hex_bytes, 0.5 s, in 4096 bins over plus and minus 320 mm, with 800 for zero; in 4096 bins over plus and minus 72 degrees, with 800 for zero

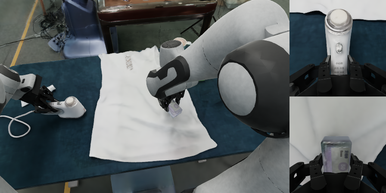R 127 753 441, 11 98 -17, 84 0 54, 52. L -417 744 435, 49 87 5, 11 -1 -99, 32. Camera 833, 0 84 55, 100 0 0

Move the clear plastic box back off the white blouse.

B57788750800800800DBB7CC8028627FC7FD7FEFF0
